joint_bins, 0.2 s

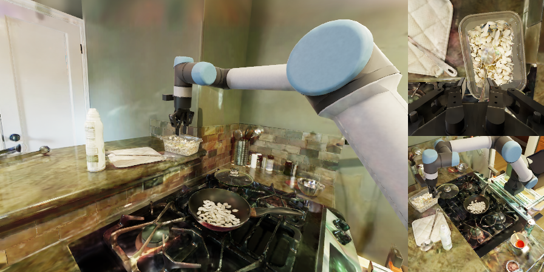R joints -191 -52 49 -94 -95 -13, 788 -37 289, 10 -11 -99, 2 -99 12, 36. Camera 258 483 414, 60 -78 -19, -78 -62 7

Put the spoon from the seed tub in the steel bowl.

121 105 166 102 138 144 108
